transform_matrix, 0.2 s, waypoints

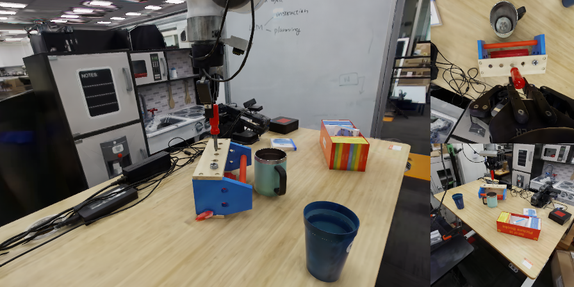R 709 115 241, 1 1 -100, -44 90 1, 24. Camera 310 562 386, 61 -70 -36, -77 -64 -6
matrix: -0.896 -0.444 0.010 0.709 -0.444 0.896 0.012 0.115 -0.014 0.007 -1.000 0.241; gripper: 0.024

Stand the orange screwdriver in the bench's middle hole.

matrix: -0.895 -0.445 0.005 0.712 -0.445 0.895 0.012 0.116 -0.010 0.008 -1.000 0.237; gripper: 0.000
